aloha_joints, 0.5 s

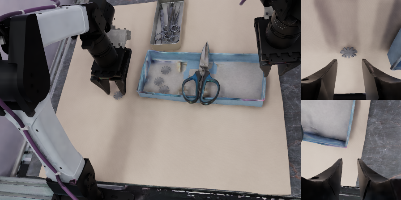R joints 36 112 98 -58 4 25, 332 -57 123, 26 13 -96, 20 -98 -7, 28. L joints 5 106 70 -50 -1 3, 300 335 31, 3 1 -100, 3 -100 -1, 39. Camera -82 -29 703, 45 32 -84, 24 -94 -23
[0.090, 1.855, 1.215, -0.864, -0.011, 0.059, 0.45, 0.622, 1.954, 1.705, -1.015, 0.067, 0.433, 0.32]

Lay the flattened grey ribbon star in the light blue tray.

[0.096, 1.832, 1.230, -0.861, -0.012, 0.003, 0.46, 0.622, 1.954, 1.705, -1.015, 0.067, 0.433, 0.32]
